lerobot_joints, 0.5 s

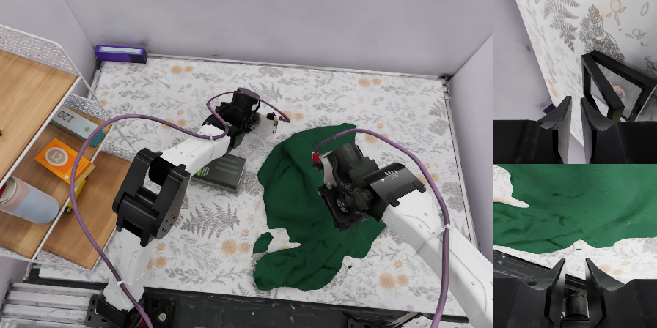R joints 30 91 74 -65 0 1, 237 -162 132, 13 7 -99, 50 -86 1, 20. L joints -25 133 95 -8 -18 75, 561 134 52, 73 -1 -68, -68 5 -73, 12. Camera 54 50 854, 39 2 -92, 8 -100 2
{"right_j1.pos": 30.5, "right_j2.pos": 90.8, "right_j3.pos": 73.8, "right_j4.pos": -64.7, "right_j5.pos": -0.3, "right_j6.pos": 0.7, "right_grip.pos": 22, "left_j1.pos": -25.5, "left_j2.pos": 132.9, "left_j3.pos": 94.8, "left_j4.pos": -7.9, "left_j5.pos": -17.7, "left_j6.pos": 75.1, "left_grip.pos": 13}

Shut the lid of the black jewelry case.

{"right_j1.pos": 30.5, "right_j2.pos": 90.8, "right_j3.pos": 73.8, "right_j4.pos": -64.7, "right_j5.pos": -0.3, "right_j6.pos": 0.7, "right_grip.pos": 22, "left_j1.pos": -27.3, "left_j2.pos": 128.4, "left_j3.pos": 87.8, "left_j4.pos": -5.8, "left_j5.pos": -19.8, "left_j6.pos": 70.8, "left_grip.pos": 13}
